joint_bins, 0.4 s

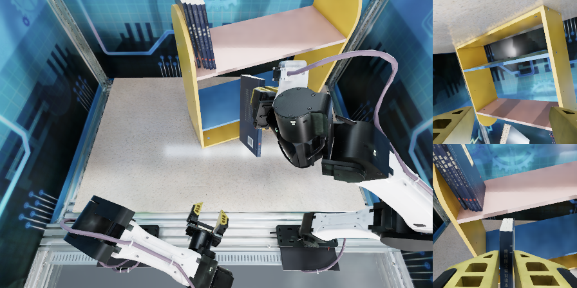R joints 67 71 102 -55 51 27, 228 -100 483, 94 23 -26, 20 -97 -15, 9. L joints -112 100 58 -69 -71 82, 57 20 155, 93 -25 -29, 32 92 24, 60. Camera -114 0 849, 50 0 -86, 0 -100 -1

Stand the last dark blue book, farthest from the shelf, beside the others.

118 125 119 196 111 63 0 128 128 128 128 128 128 163
